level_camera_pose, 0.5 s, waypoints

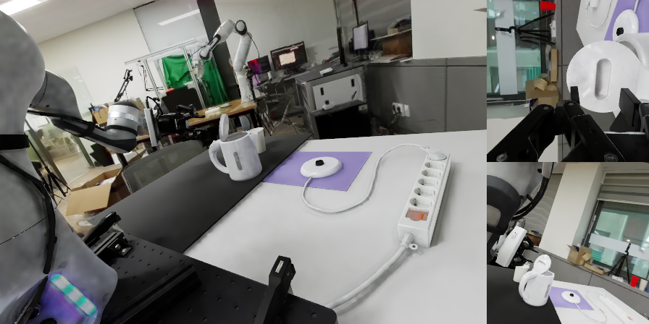R -196 135 880, 96 21 -20, -21 98 2, 46. Camera 382, -10 34 93, 96 28 0
R451534470596521480479598502046

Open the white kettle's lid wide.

R448529471596520478480598504047
